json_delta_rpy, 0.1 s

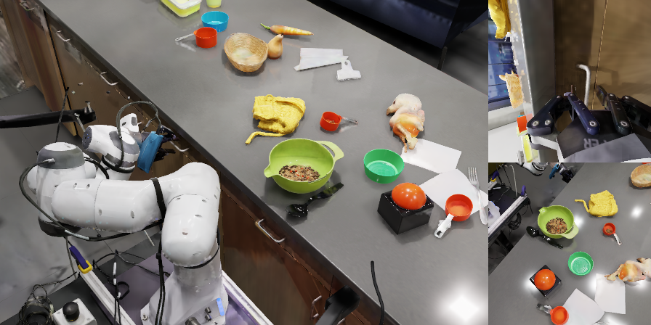R 310 575 -93, 85 -4 -53, -53 1 -85, 45. Camera -421 -673 1138, 47 56 -68, 77 -64 0

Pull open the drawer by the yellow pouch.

{"arm": {"position": {"x": 0.9, "y": 0.0, "z": -0.6}, "rotation": {"roll": -0.1, "pitch": -0.1, "yaw": 0.1}, "grip": 0.50}}
